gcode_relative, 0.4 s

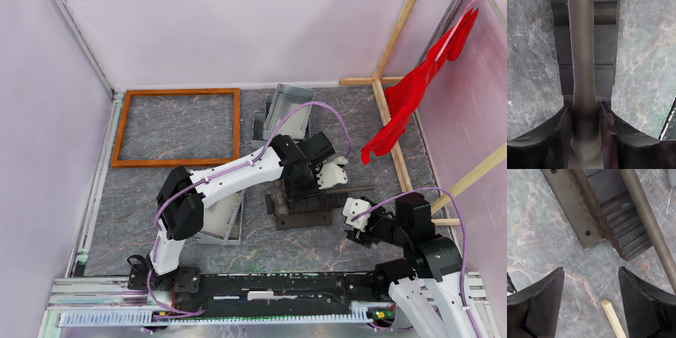R 141 -198 170, 46 66 -60, 89 -34 32, 55. L 219 -62 150, 6 -34 -94, -99 -14 -1, 26. Camera -165 30 998, 48 4 -88, 5 -100 -2

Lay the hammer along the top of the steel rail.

T1 G91 G1 X0.0 Y0.0 Z0.0 A0.0 B0.0 C0.0 S55.3
T2 G91 G1 X-0.7 Y0.4 Z0.4 A-0.1 B0.0 C0.3 S0.0
